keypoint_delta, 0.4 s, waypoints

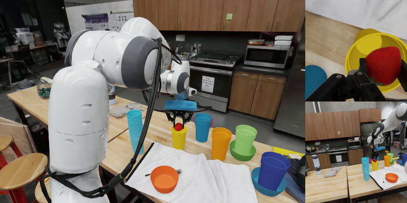R 108 516 764, -1 100 -3, -98 0 19, 42. Camera 660, -2 43 90, 100 5 0

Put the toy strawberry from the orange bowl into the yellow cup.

R501531500464501512542501497
